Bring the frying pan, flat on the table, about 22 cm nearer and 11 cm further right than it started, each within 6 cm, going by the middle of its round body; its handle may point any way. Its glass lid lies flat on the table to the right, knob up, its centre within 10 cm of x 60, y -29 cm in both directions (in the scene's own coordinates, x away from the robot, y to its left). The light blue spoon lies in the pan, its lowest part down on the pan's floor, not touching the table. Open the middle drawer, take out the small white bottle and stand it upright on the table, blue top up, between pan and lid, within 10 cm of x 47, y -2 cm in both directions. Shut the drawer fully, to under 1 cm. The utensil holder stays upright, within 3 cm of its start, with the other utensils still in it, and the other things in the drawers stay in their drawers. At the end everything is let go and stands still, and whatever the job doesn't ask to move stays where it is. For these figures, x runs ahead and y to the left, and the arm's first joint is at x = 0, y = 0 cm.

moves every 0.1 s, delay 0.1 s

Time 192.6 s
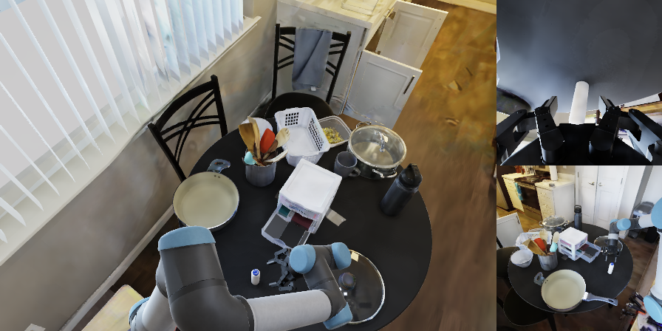C553 R516787345435576506511516402062

R509495515513484472500
R509495515513484472500
R509494515513484472500
R509494516513484472500
R509494516513484472500
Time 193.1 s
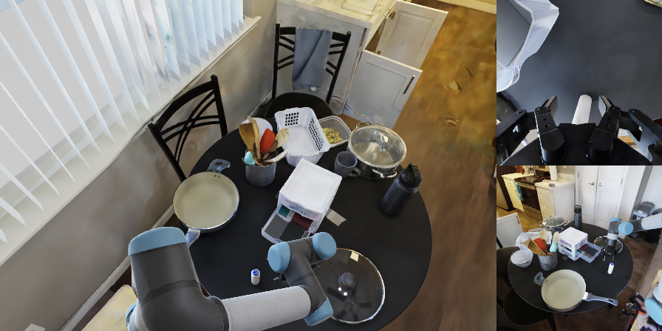C553 R519787349458590508532523408062

R508494516513484472500
R507494516513484472500
R506495516513484472500
R505496516513484472500
R503497517513484472500
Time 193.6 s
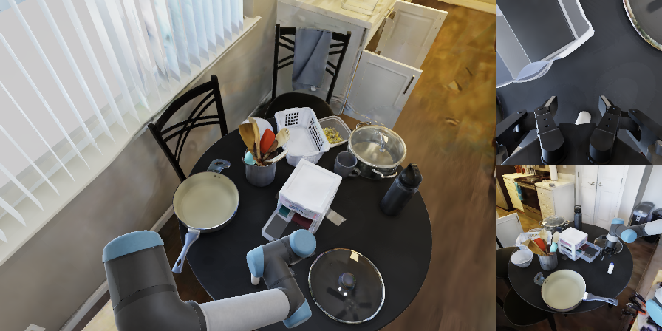C553 R521786354482597516553523418062

R502498517513484472500
R500499517513484472500
R499499517513484472500
R498499517513484472500
R498499518513484472500
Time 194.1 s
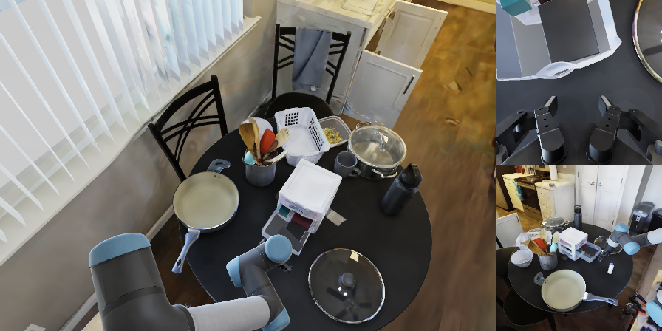C553 R521787359506596528571516431062

R499499520513485473500
R501500522512486475500
R501500518509489481500
R504499518506492487500
R507499517503495492500
